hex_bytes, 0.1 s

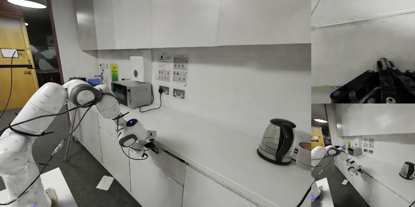R 16 661 929, 46 83 32, -59 1 81, 0. Camera 578, 0 30 95, 100 -1 0

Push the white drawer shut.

7FC806801800800800FFF
